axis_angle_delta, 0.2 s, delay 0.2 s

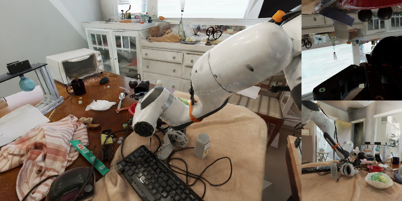R 776 -78 138, 47 -87 -14, 88 46 12, 6. Camera 386 536 533, 45 -73 -52, -86 -51 -3

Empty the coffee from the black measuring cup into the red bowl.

position: -0.3 -0.2 0.2; rotation: 0.67 0.67 -0.32 1.3; gripper: 0.0
